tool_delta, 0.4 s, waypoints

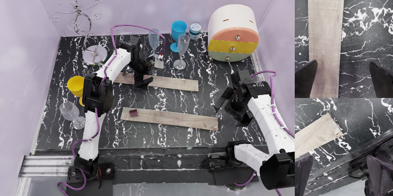R 315 835 355, 11 98 18, 79 3 -62, 91. L -28 898 584, 59 80 -8, -8 -4 -100, 90. Camera 962, -3 88 47, 100 3 0

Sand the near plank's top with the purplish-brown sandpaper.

R497489513497487543501 L513525467538513477501
